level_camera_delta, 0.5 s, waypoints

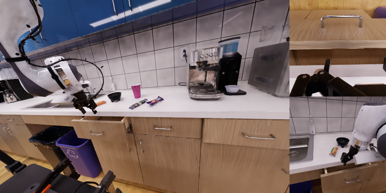R -393 235 540, 6 97 23, -97 0 25, 87. Camera 432, -4 30 95, 99 14 0

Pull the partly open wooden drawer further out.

R499514514502501500500
